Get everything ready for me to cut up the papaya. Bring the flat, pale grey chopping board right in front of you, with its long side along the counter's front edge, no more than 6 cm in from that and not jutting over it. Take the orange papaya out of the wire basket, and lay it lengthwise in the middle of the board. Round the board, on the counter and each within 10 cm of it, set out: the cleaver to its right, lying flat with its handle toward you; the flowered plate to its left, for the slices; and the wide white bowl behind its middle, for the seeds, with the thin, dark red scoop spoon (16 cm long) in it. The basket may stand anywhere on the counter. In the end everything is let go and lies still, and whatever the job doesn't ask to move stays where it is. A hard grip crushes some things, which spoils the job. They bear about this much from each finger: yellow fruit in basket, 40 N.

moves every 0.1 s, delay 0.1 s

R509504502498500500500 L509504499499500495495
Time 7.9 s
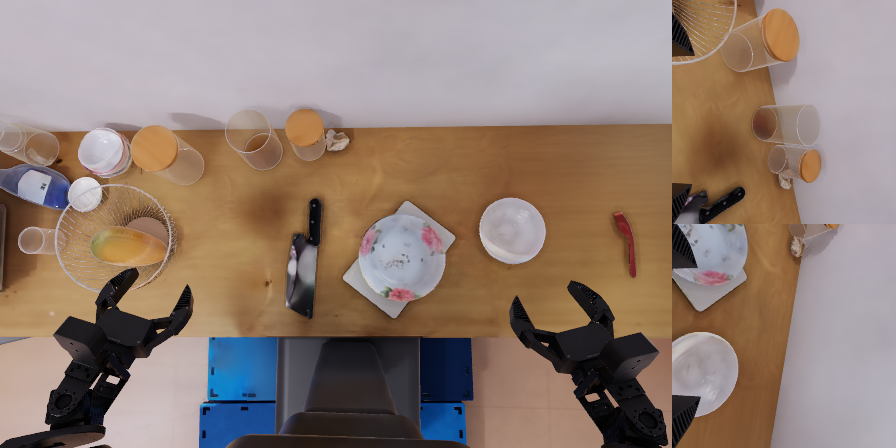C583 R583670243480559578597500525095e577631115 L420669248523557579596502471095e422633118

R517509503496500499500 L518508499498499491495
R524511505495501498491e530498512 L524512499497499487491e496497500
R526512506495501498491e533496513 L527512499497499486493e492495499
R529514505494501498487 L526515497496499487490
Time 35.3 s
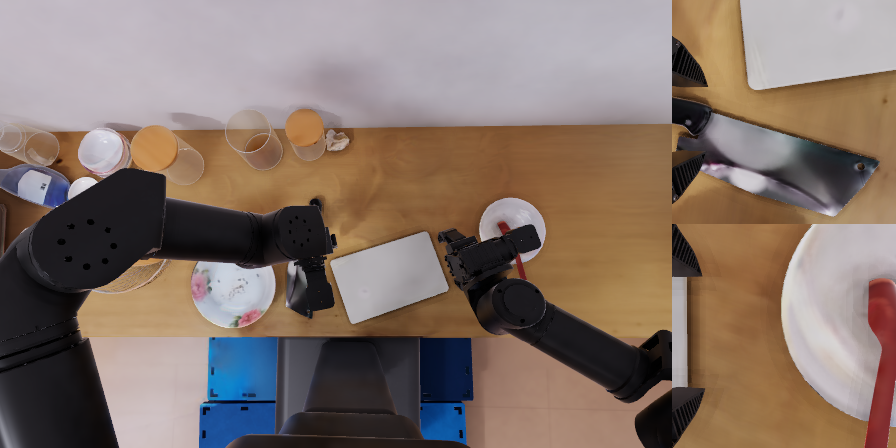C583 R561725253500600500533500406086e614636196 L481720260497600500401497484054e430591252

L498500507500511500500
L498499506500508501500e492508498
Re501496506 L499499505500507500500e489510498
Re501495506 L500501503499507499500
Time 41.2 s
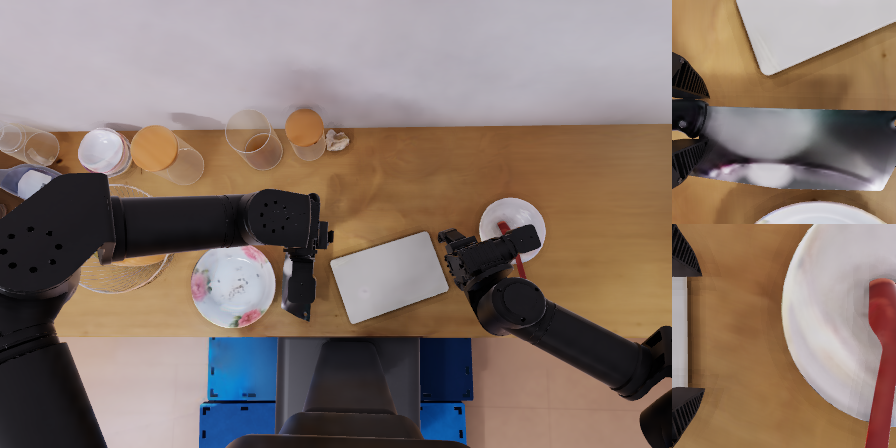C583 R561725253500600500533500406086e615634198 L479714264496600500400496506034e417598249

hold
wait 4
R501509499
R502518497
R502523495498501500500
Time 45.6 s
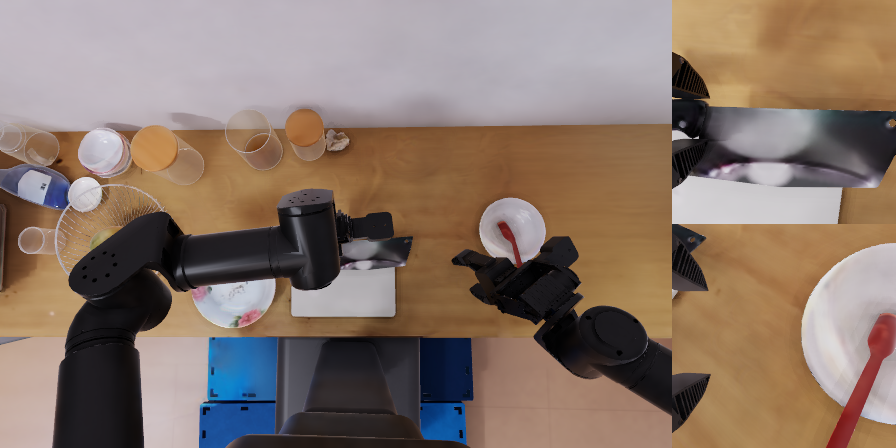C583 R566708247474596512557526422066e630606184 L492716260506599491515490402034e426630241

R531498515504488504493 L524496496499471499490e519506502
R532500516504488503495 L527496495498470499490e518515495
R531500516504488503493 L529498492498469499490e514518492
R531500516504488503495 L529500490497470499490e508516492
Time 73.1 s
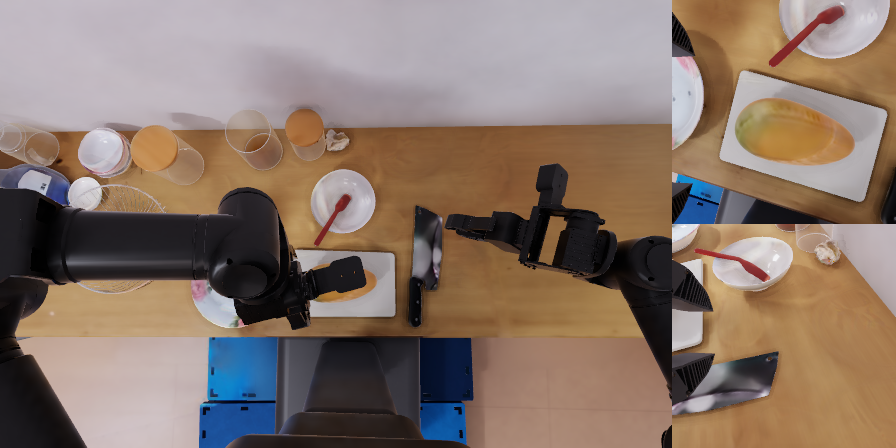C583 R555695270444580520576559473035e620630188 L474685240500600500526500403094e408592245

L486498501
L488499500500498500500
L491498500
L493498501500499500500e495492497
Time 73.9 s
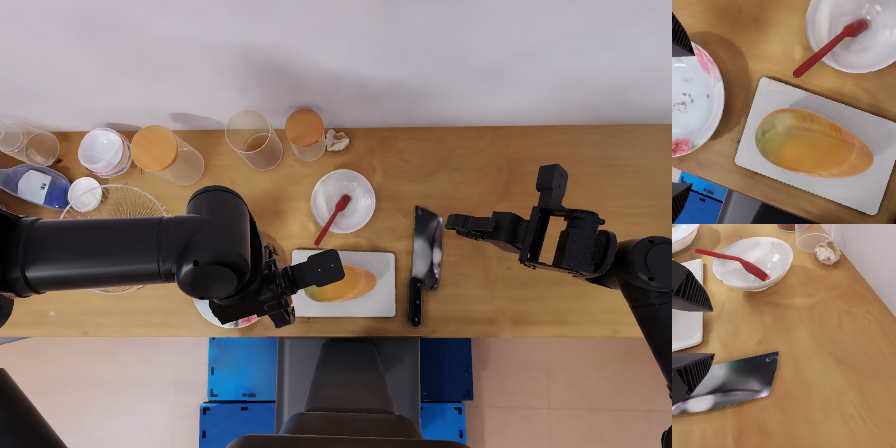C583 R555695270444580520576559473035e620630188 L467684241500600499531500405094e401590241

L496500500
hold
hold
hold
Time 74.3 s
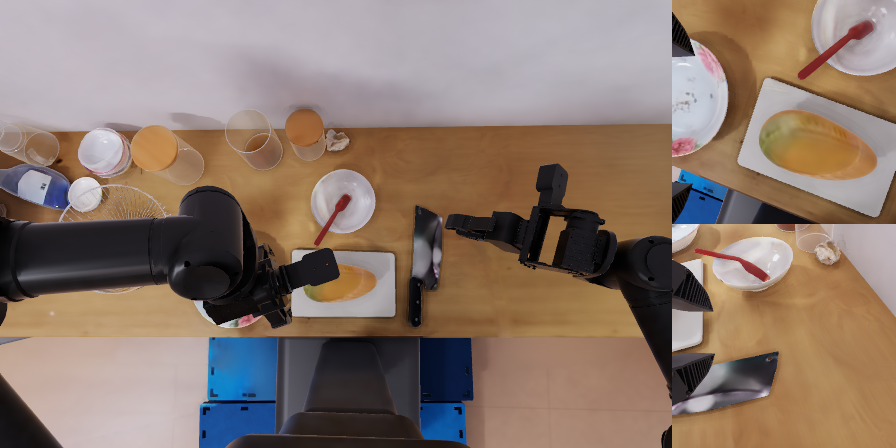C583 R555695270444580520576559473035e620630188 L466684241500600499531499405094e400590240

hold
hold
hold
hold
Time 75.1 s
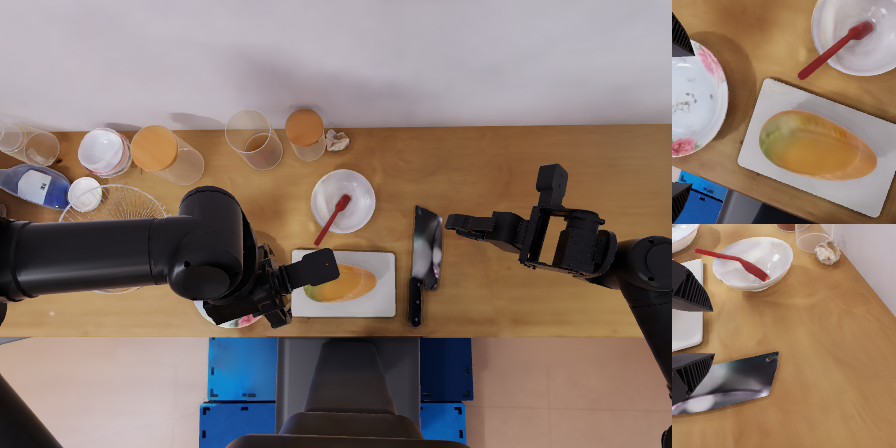C583 R555695270444580520576559473035e620630188 L466684241500600500531500405094e400590240

hold
hold
hold
hold
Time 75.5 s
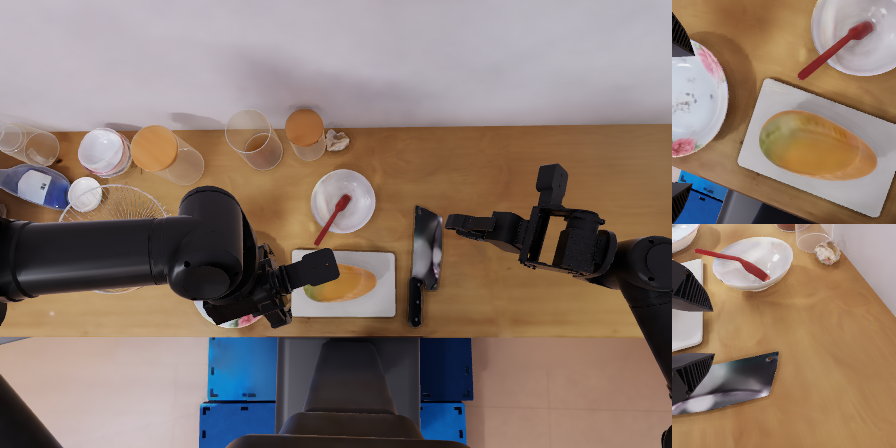C583 R555695270444580520576559473035e620630188 L466684241500600500531500405094e400590240

done
